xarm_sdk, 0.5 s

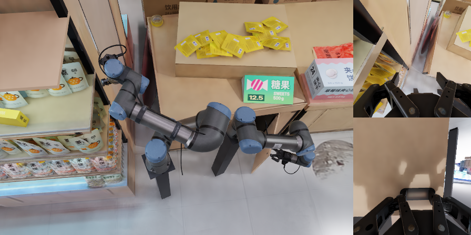R -113 -608 468, 69 72 -6, -72 69 0, 50. L 366 341 1340, 47 1 -88, 4 -100 0, 87. Camera -491 361 2463, 42 -18 -89, -39 -92 0
right.set_servo_cartesian([-113.1, -607.7, 468.3, 176.7, 86.6, -136.9])
right.set_gripper_position(484)
left.set_servo_cartesian([366.1, 341.0, 1340.2, 179.7, -27.8, 2.1])
left.set_gripper_position(849)

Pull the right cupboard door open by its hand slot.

right.set_servo_cartesian([-117.3, -611.2, 468.5, 179.9, 86.8, -132.7])
right.set_gripper_position(539)
